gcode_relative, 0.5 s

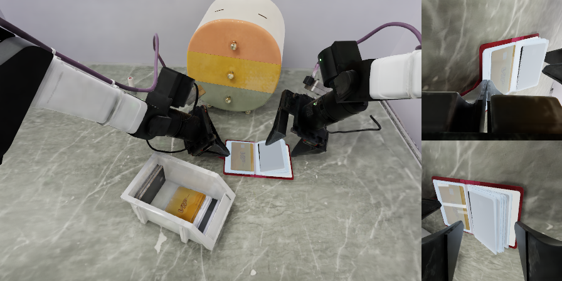R 383 -193 45, 37 36 -85, -8 -90 -42, 69. L 386 -61 17, 34 -71 -62, -2 -67 74, 0. Camera -14 -20 501, 66 -1 -75, 1 -100 3

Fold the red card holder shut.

T1 G91 G1 X-0.3 Y0.2 Z0.1 A0.0 B0.0 C0.0 S70.1
T2 G91 G1 X0.3 Y-0.2 Z-0.2
